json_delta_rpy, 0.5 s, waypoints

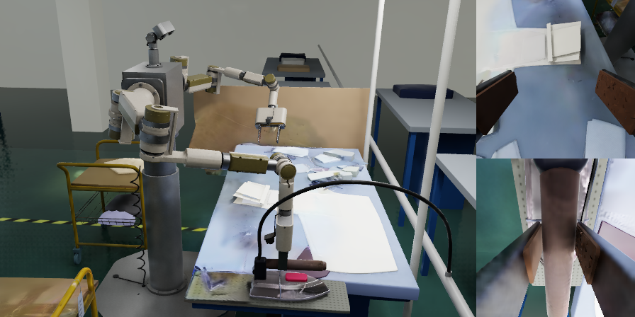R 531 -578 100, -1 0 -100, 0 100 0, 30. L 443 341 196, -6 -70 -71, -99 15 -7, 83. Camera 525 -1773 869, -10 93 -34, 99 11 0

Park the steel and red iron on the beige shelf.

{"right": {"position": {"x": 0.3, "y": 0.0, "z": -4.1}, "rotation": {"roll": -0.2, "pitch": 0.0, "yaw": -0.2}, "grip": 0.00}, "left": {"position": {"x": -3.3, "y": -4.4, "z": -3.5}, "rotation": {"roll": -0.1, "pitch": 0.2, "yaw": -0.6}, "grip": 1.00}}
